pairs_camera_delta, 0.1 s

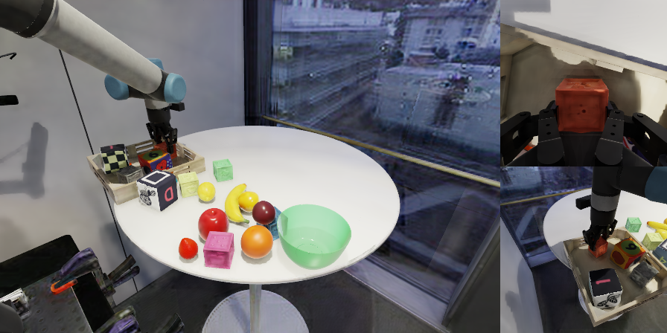R -311 -67 950, 0 87 48, 84 26 -47, 45. Camera 452, 0 -88 -48

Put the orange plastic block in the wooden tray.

position x=+1 y=+6 z=+4 rotation rx=+0.1 ry=+0.1 rz=+0.0 grip=-40
